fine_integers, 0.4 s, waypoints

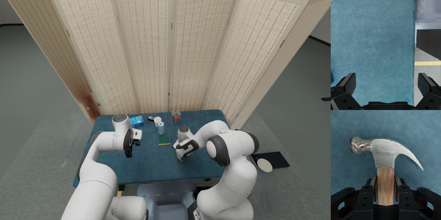R 415 -140 22, -9 -8 -99, 77 63 -12, 22. L 328 243 297, -2 0 -100, -100 2 2, 85. Camera -87 42 1128, 68 -3 -73, -4 -100 1
41505,-13982,2249,-13295,-27909,1704,2216,32776,24339,29672,21895,-22285,-196,8491

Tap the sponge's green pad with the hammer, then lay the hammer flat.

43225,-12515,5934,-16938,-25627,1499,44,32772,24337,29668,21894,-22284,-198,8490
